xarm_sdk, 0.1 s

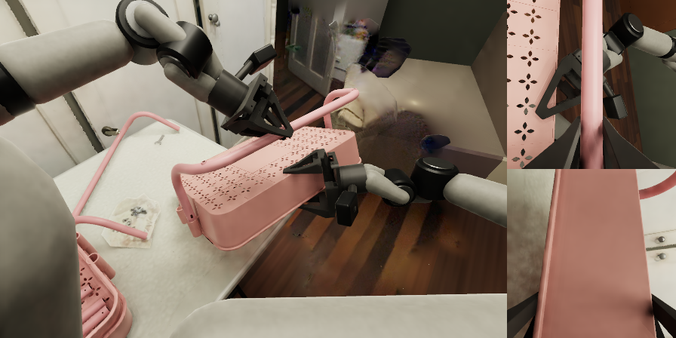R 391 -18 148, 8 96 -26, 33 22 92, 74. L 403 7 277, -11 -81 -58, -56 -43 70, 16. Base. Camera 65 58 530, 71 0 -71, -1 -100 -2
right.set_servo_cartesian([391.4, -18.2, 148.3, 106.1, -17.6, 170.1])
right.set_gripper_position(695)
left.set_servo_cartesian([402.8, 7.2, 276.7, 129.7, -24.1, -26.3])
left.set_gripper_position(155)
base.move(0.0, 0.0, 0.0)

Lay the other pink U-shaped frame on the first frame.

right.set_servo_cartesian([391.3, -18.1, 148.5, 106.1, -17.6, 170.1])
right.set_gripper_position(308)
left.set_servo_cartesian([403.2, 7.2, 276.9, 129.6, -24.1, -26.2])
left.set_gripper_position(0)
